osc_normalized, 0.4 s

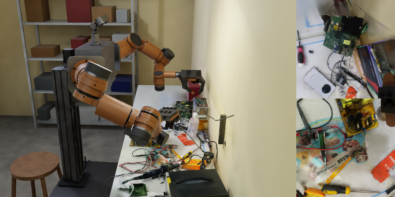R 363 -24 115, -2 17 -98, -88 -48 -7, 30, tips -96 -78 145, -89 -106 147, -67 -125 145, -37 -90 43, -19 -109 35. L 569 273 261, 15 -12 -98, 88 47 8, 42, tips -96 76 147, -99 120 152, -75 137 148, -37 90 42, -18 109 35. Camera 435 -1776 951, -10 93 -34, 99 11 0

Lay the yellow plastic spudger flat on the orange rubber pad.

[0.169, -0.238, -0.158, -0.192, -0.146, 0.164, 0.61, 0.000, 0.000, 0.000, 0.000, 0.000, 0.000, 0.000, 0.000, 0.000, 0.000, 0.000, 0.000, 0.000, 0.000, 0.000, 0.000, 0.000, 0.000, 0.000, 0.000, 0.000, 0.46, 0.000, 0.000, 0.000, 0.000, 0.000, 0.000, 0.000, 0.000, 0.000, 0.000, 0.000, 0.000, 0.000, 0.000, 0.000]
